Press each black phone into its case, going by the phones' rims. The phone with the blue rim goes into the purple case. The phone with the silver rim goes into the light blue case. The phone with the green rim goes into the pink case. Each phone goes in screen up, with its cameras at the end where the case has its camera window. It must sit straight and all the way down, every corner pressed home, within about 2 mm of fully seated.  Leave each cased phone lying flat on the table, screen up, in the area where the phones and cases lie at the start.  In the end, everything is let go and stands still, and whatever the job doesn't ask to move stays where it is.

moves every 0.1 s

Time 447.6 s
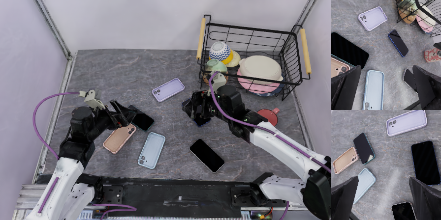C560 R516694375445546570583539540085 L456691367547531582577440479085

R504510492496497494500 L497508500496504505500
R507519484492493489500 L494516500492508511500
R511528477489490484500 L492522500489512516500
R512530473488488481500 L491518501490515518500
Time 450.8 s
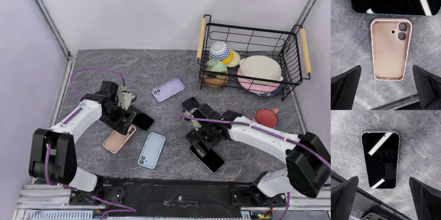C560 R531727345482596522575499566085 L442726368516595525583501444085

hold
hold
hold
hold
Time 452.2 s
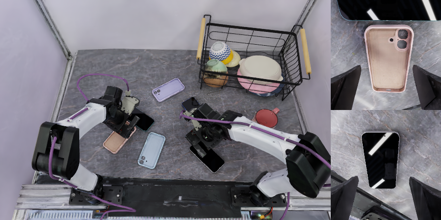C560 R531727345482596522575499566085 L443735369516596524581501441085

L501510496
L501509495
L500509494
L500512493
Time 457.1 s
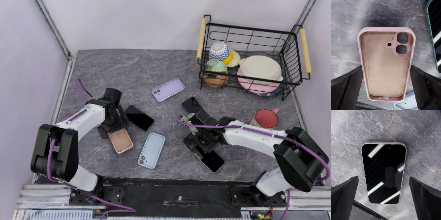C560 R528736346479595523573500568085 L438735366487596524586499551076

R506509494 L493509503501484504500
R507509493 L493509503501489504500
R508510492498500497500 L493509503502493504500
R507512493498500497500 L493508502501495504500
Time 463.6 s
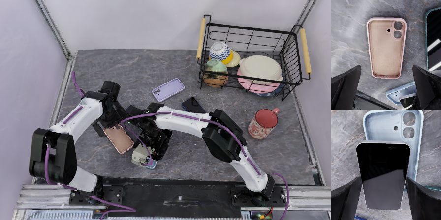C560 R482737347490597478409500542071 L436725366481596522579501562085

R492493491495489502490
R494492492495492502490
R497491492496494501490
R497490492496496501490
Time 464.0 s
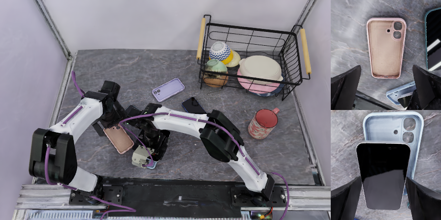C560 R482737347492597478407500537071 L436725366481596522579501562085

R497490492496496501490
R497490493496497502490
R498492493496497502490
R499495494496498501490
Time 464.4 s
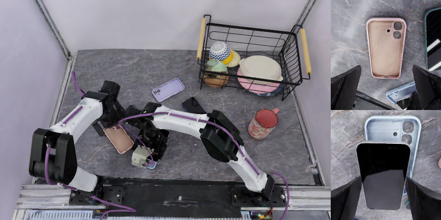C560 R481736346491597475406500534071 L436725366481596522579501562085

R500496496
R499497498
hold
hold
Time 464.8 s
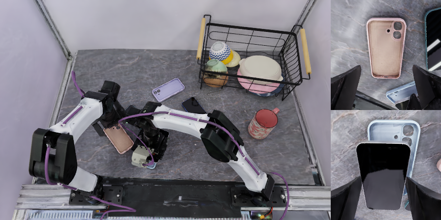C560 R481735345491596473406501533071 L436725366481596522579501562085

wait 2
R496501498
R493502496
R490502494
R491502495
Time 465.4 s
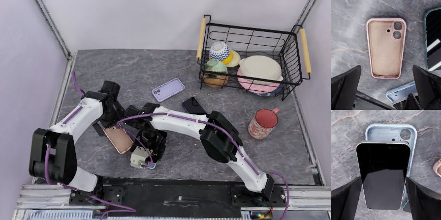C560 R479735344491596473405500532071 L436725366481596522579501562085

R493504496
R494505497
R494506498500502499490
R493507498
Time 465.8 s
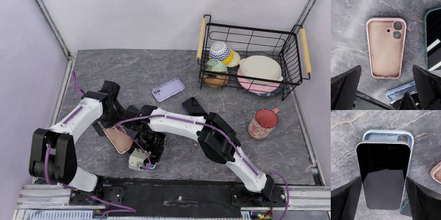C560 R477736342492596473405500531071 L436725366481596522579501562085

R494506498
R495504499
R496502501
R496501502
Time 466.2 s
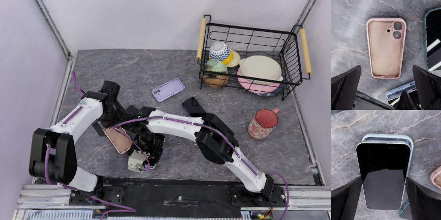C560 R477737342492596473405501530071 L436725366481596522579501562085

R497500502
R497501501
R497501501
R498501501
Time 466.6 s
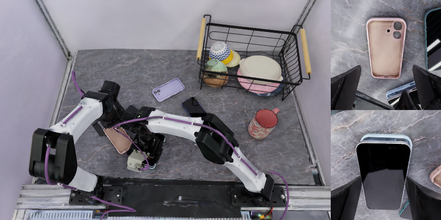C560 R476737342492596473405501532071 L436725366481596522579501562085

R498500501
hold
hold
hold
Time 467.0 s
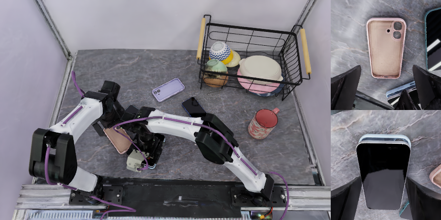C560 R476737342492596473406501533071 L436725366481596522579501562085

hold
hold
R504497504
R508494507
R506495505
R503497503
R501498500
R499500499
R499500500
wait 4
R500502501
R500503501
R500505500
R500506500
R501504500500499500514
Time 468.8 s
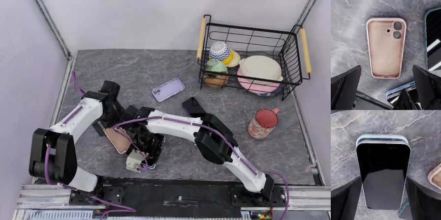C560 R475738342491596473406500533071 L436725366481596522579501562085

R501504500500499500508
R503504500500499499506
R503504500
R503504499
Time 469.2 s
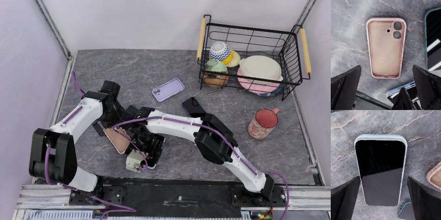C560 R475738342490596474406500533078 L436725366481596522579501562085

R503504499
R503504499
R503503499
R503502499
R503497499
R503492499
R503487499
R503482500
R502481502500499500489
R504484504500499500489
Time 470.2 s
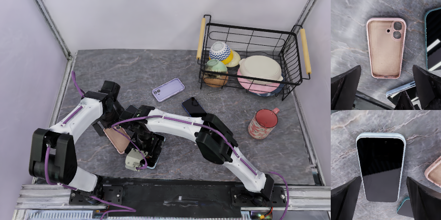C560 R475735342491596473405500533075 L436725366481596522579501562085

R506491505500499499461
R506495507500500499468
R504501507500500500477
R503505506
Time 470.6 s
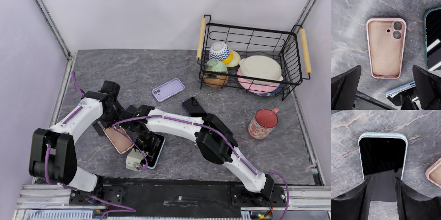C560 R475735342492596473405501531036 L436725366481596522579501562085

R503507506
R503510506
R505512505
R505512505
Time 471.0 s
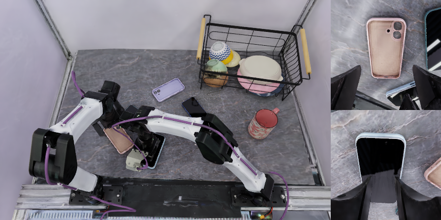C560 R475736342491596473405499531036 L436725366481596522579501562085

R506514505
R505514505
R505513505
R505510505
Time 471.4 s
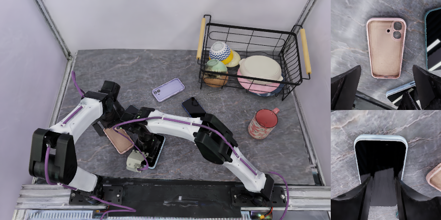C560 R475738342491596473405499531036 L436725366481596522579501562085

R506509505
R506509505
R506508505
R507508505
R506508504
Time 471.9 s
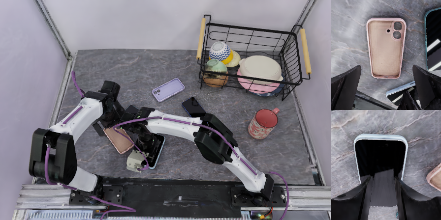C560 R475739342490596473405499531036 L436725366481596522579501562085

R506507504
R504506503
R503503501
R503503501
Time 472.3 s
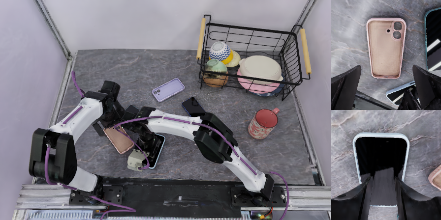C560 R475740343490596473405499531036 L436725366481596522579501562085

R503503501
R503503501
R503503501
R503503501
R503502501
R503502501
R502502501
R502502501
R503495501
R502487501
R504474502500502499512
R506461502500504499512
R512458505500512500521
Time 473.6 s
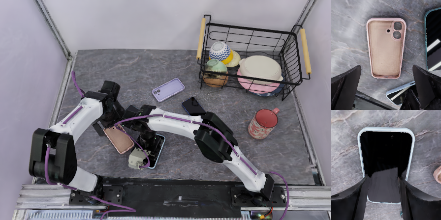C560 R478738344493596473406503533049 L436725366481596522579501562085

R515458507500519502513
R520460508500525504521
R523458510501528505513
R519458512502529508521
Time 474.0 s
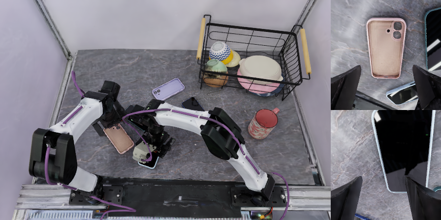C560 R487737347494596472413509549071 L436725366481596522579501562085

R514460513503530510513
R514465512503530510509 L507501509500497500500
R513467512503530510500 L514501519500494500500
R510468512503529511500 L522502530500490500500
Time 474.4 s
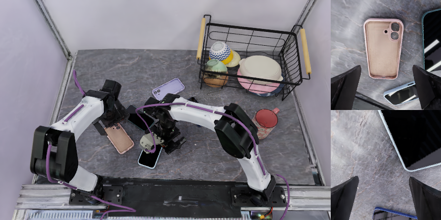C560 R498734351486596477432508573084 L438725369481596522577501564085

R508468513503528511500 L528502538500487501500
R502469510503522511500 L522502530500488501500
R502469510503521511500 L521501528500486502500
R503470510504522511500 L520501527499485502500
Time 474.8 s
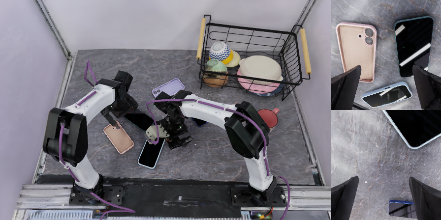C560 R504733354481596481450507586084 L446726380480596521571500571085

R501470507503519510500 L518501525499487502500
R504469510504521510500 L519503525499487502500
R506469513505523510500 L517504520498487502500
R512471514504527510500 L511502514498490503500
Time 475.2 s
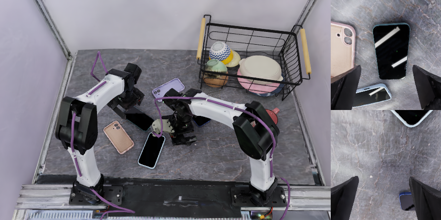C560 R510732357477596485469507595084 L452726389478596519563499578085

R515470517505529510500 L506502507498493503500
R514469519506529510500 L499502498498496503500
R514470519507529510500 L497501496498497503500
R514471519507529509500 L498501498499498503500
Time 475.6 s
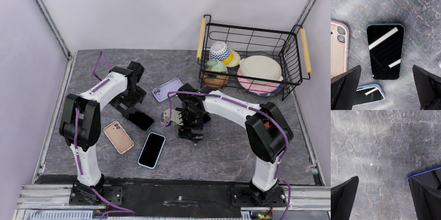C560 R519730361473596493496506600084 L453726390477596518560499580085

R514472519507529509500 L498501499499499503500
R514472521507529508500
R515472521508529508500
R515472521508529508500
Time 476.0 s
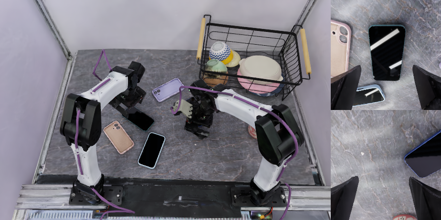C560 R528729365472596502523505597084 L453726390475595517559501581085

R516473521508529508500
R516472522509529508500
R517473523509529507500
R517473523510529507500
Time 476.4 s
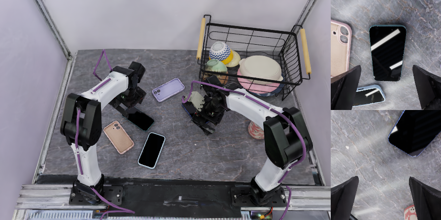C560 R537728369474596511549503587084 L453726389475595517559502581085

R517473524510529507500
R516473523510527507500
R513473523510525506500
R509474521510521506500
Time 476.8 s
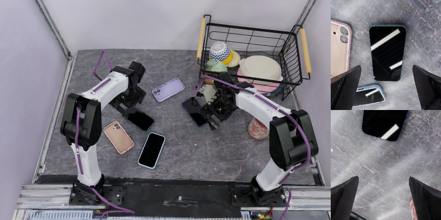C560 R545727373478596519570502572084 L453726389475595517559502581085

R502475517510514505500
R500475515510512505500
R499474515510510505500
R499474516510511505500
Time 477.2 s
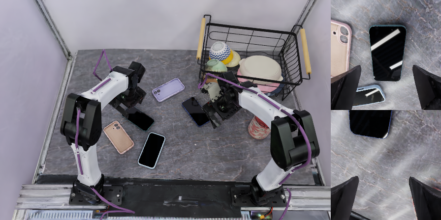C560 R548727374480596521577502563084 L453726389475595517559502581085

R500474516511510505500
R500474516511510505500
R500474516511510505500
R499474516511509505500
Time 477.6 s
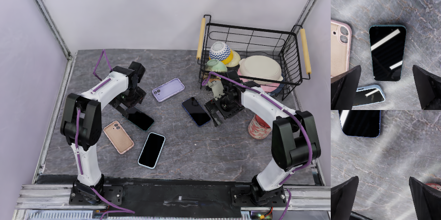C560 R550727376482596524582501557084 L453726389475595517559502581085

R496475515510506505500
R493476513510504505500
R492475512510502505500
R491475512510502505500
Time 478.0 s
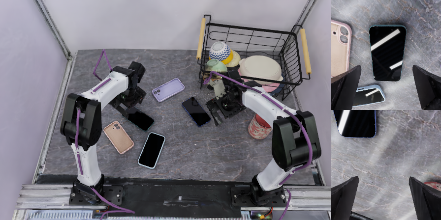C560 R551727376483595524584501554084 L453726389475595517559502581085

R491475512510502505500
R492477512509501504500
R493483510507500503500
R494490507504500502500
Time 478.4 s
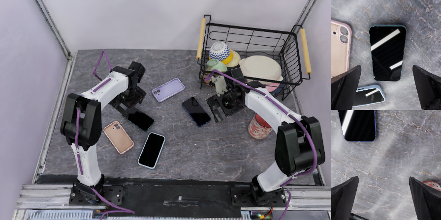C560 R550722378481593531585500552084 L453726389475595517559502581085

R496495506
R497496505
R498497504
hold
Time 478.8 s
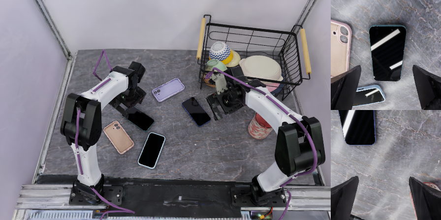C560 R550720380480592534586500552084 L453726389475595517559502581085

hold
R500502499
R500502499
R500502499
R500502499
R500502499
R500502499
R500502499
R500502499
R500502499 L504511498
R500502499 L507520497
R500502499 L507523496
R500502499 L504527494
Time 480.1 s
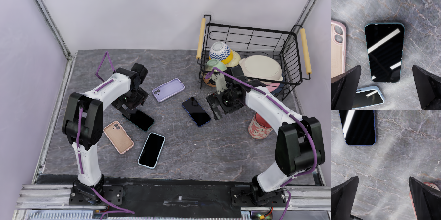C560 R550720380480592534586500552084 L455729390475595517560501580085

R500502499 L501526495
L499524496
L499522497
L499518497
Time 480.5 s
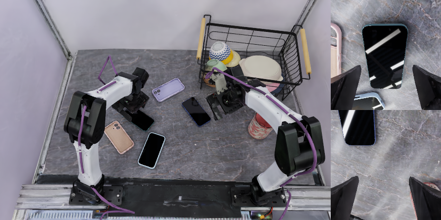C560 R550720380480592533586500552084 L455735389475595517560502580085

L499513497
L499509497
L499508495
L498508494
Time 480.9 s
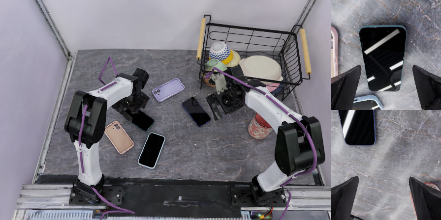C560 R550720380480592533586500552084 L455736389475595517560501580085

L498510494
L499510497
L499510500
L500510501
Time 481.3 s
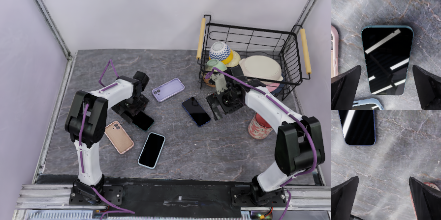C560 R550720380480592533586500552084 L455739388475595516559502580085

L500508500
L500505500
L500503500
hold
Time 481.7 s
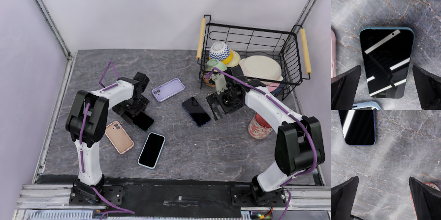C560 R550720380480592533586500552084 L455740388475595517559501581085

hold
L499501499
L499501499
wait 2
L499500499499500500474
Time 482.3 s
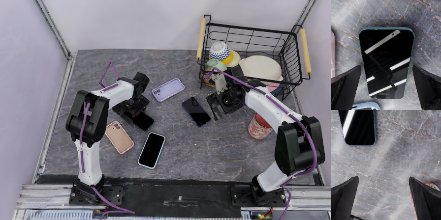C560 R550720380480592533586500552084 L455741388475595517559502581085

L499500499499500500474
L499500499499500500481
L499500499499500500488
L499500500499500500488
L499500500500500500488
L499489500
L499478499
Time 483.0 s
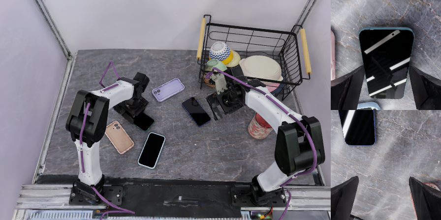C560 R550720380480592533586500552084 L455741388475595517559502581072

L492467489500505499490
L486456478500510499490
L480458470502513498490
L477465465503515498490
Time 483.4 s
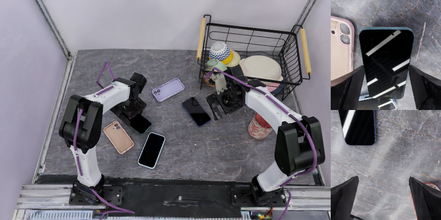C560 R550720380480592533586500552084 L452734381476596516565503576072

L476478466502514498490
L479488474501512498490
L484493482502511498490
L489494490504509497490
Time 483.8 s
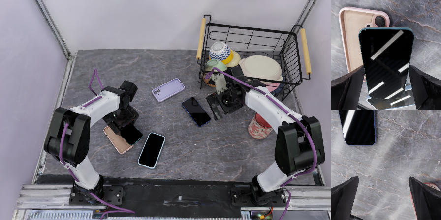C560 R550720380480592533585500552084 L446733370476596514571507570072

L492494495506508497490
L494493499506507497490
L495493501507506497490
L496492502506505497490
